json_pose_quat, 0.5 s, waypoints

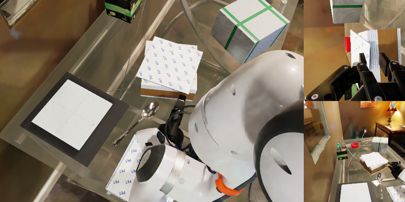R 499 61 96, 90 -36 -23, -21 9 -97, 27. Camera 151 201 801, 45 -6 -89, -3 -100 6
{"arm": {"position": [0.499, 0.061, 0.096], "rotation": [0.347, -0.440, 0.650, -0.514], "gripper": 0.027}}

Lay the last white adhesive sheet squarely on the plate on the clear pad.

{"arm": {"position": [0.500, 0.056, 0.095], "rotation": [0.343, -0.440, 0.655, -0.510], "gripper": 0.028}}
